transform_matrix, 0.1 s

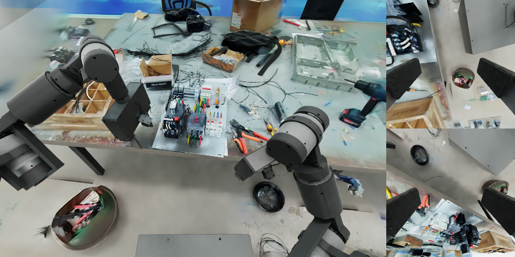R 407 -181 166, 15 9 -98, -50 86 0, 86. L 515 171 210, -4 -14 -99, -97 26 0, 86. Base. Head 0 52. Camera 151 2 718, 61 0 -79, 0 -100 0
right matrix: -0.852 -0.502 0.151 0.407 -0.494 0.865 0.088 -0.181 -0.175 0.000 -0.985 0.166; gripper: 0.086
left matrix: -0.258 -0.965 -0.036 0.515 -0.956 0.261 -0.136 0.171 0.141 -0.001 -0.990 0.210; gripper: 0.086
base: 0.000 0.000 0.000
head: 0.000 0.905

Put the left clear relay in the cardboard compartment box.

right matrix: -0.853 -0.500 0.151 0.407 -0.492 0.866 0.089 -0.181 -0.175 0.002 -0.985 0.166
left matrix: -0.258 -0.965 -0.035 0.515 -0.956 0.260 -0.135 0.171 0.140 -0.001 -0.990 0.210
base: 0.009 -0.003 0.003
head: 0.000 0.903
